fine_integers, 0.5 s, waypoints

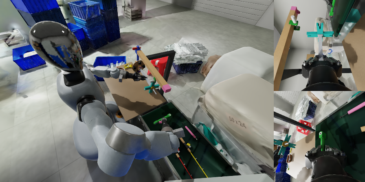R 444 -354 521, 49 60 -63, -5 -70 -71, 18. L 511 19 618, 78 -62 -9, -10 2 -100, 18. Camera 75 -585 1304, 32 57 -76, 87 -49 0
44403,-35363,52076,-22981,3090,-5726,1778,51133,1908,61760,-8980,17617,-16526,1801

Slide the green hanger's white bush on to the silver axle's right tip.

50344,-26304,58375,-19402,-893,-9795,0,51143,1918,61762,-8987,17616,-16514,0
